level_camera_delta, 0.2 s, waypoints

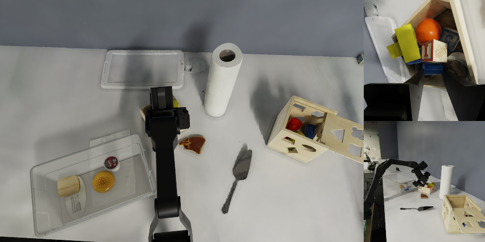R -82 704 364, -18 83 53, 4 54 -84, 26. Camera 779, 0 89 45, 100 0 0

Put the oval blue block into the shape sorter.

R500485495500501501474
